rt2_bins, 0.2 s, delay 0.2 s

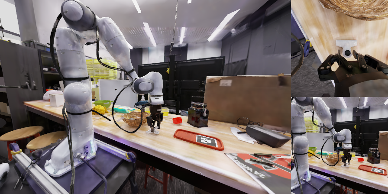R 245 -343 26, 0 -3 -100, 95 -30 0, 55. Camera -294 -534 306, 89 44 -13, 44 -90 1

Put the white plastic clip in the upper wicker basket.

0 128 129 128 128 128 128 102
